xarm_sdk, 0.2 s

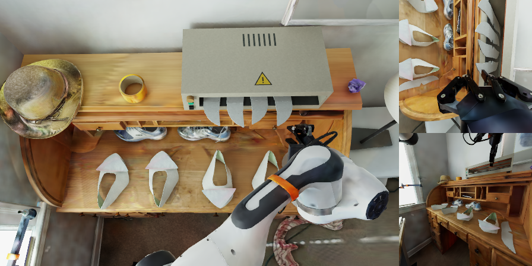R 663 -363 622, 65 36 -68, 68 13 72, 41. Camera 335 -145 1435, 34 8 -94, 16 -99 -2
arm.set_servo_cartesian([663.3, -363.5, 622.2, 133.2, -9.2, 110.3])
arm.set_gripper_position(388)

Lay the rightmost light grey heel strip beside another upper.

arm.set_servo_cartesian([671.0, -368.8, 618.7, 134.2, -10.4, 109.6])
arm.set_gripper_position(382)
